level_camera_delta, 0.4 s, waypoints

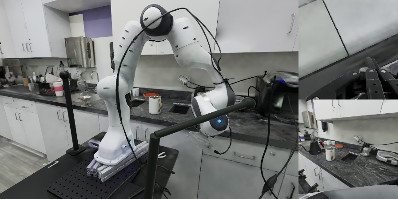R 313 394 750, 17 55 82, -79 -42 44, 1. Camera 389, 0 26 97, 100 0 0

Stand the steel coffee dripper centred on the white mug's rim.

R449432563456467531499
